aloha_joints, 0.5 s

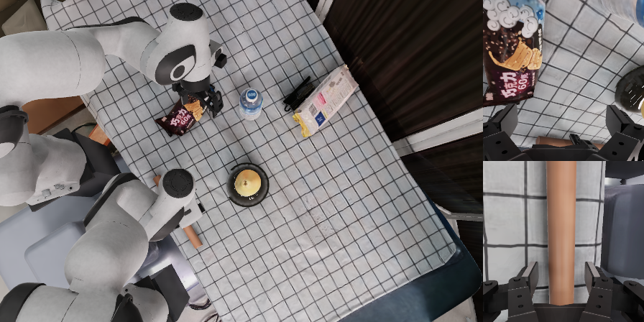R joints 56 7 -10 -160 25 156 65, 227 -16 24, -22 -1 -98, -97 -3 22, 46. L joints -17 4 15 -139 -30 126 -54, 428 160 137, -22 -38 -90, 50 -83 23, 85. Camera 394 -125 1347, 5 8 -100, 87 -50 0
[-0.299, 0.077, 0.264, -2.420, -0.523, 2.203, -0.945, 1.00, 0.971, 0.130, -0.182, -2.790, 0.431, 2.715, 1.129, 0.55]

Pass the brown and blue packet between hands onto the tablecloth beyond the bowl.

[-0.254, 0.069, 0.265, -2.700, -0.990, 2.682, -0.213, 1.00, 0.955, -0.081, -0.224, -2.796, 0.249, 2.543, 1.304, 0.07]
